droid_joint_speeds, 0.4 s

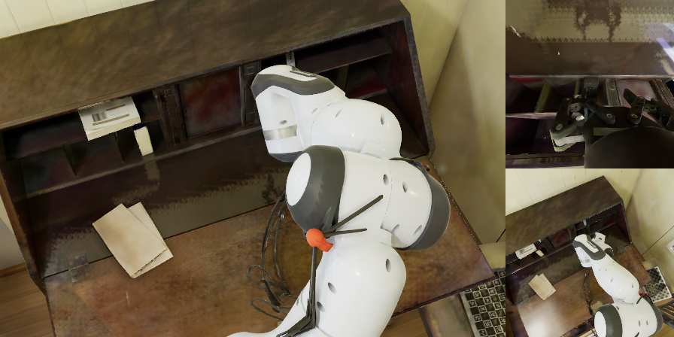R joints -61 34 44 -117 59 180 -92, 651 -264 100, 67 6 -74, -6 100 3, 88. Camera -158 84 1198, 53 -17 -83, -32 -95 -1

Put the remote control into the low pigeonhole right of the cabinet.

[-0.13, -0.02, 0.13, -0.07, 0.06, 0.02, -0.08, 0.00]
